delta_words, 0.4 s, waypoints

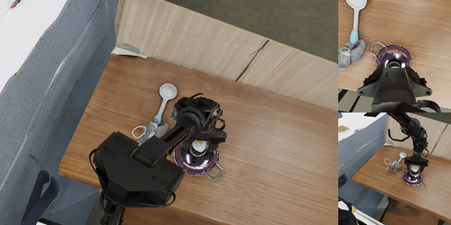R 63 837 328, -1 100 -1, 100 0 -8, 45. Camera 894, 0 90 43, 100 0 0

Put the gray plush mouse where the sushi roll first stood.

R left 2 up 15 away 1 tipaway 0 open 5
